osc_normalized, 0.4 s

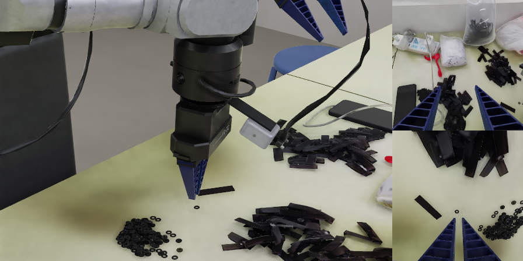R 301 48 31, 0 0 -100, 34 -94 0, 13. L 351 303 219, 75 -11 -65, -9 -99 5, 59. Camera 829 -537 525, -60 66 -45, 74 67 0

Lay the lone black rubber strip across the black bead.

[0.021, -0.363, 0.183, 0.001, -0.011, 0.208, 0.73, -0.078, -0.425, -0.302, -0.163, 0.437, 0.529, 0.50]
